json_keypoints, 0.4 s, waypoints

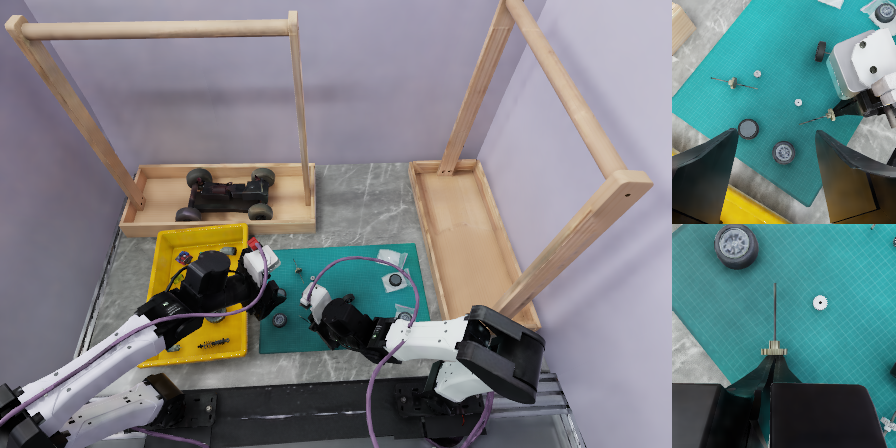R 171 -31 36, 47 61 -64, 78 -62 -1, 1. L 220 66 185, 49 -73 -49, -83 -56 1, 65. Camera -156 -49 972, 57 -3 -82, -5 -100 1
{"right": {"points": [114.6, -103.8, 112.1, 163.1, -24.1, 35.8, 179.7, -37.2, 35.6]}, "left": {"points": [161.6, 153.6, 243.4, 184.7, 42.4, 185.7, 255.2, 90.5, 184.5]}}

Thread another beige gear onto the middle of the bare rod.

{"right": {"points": [113.9, -106.4, 101.3, 163.3, -30.3, 22.1, 178.8, -42.9, 22.2]}, "left": {"points": [150.6, 147.6, 244.9, 198.7, 42.5, 191.2, 261.4, 100.3, 203.2]}}
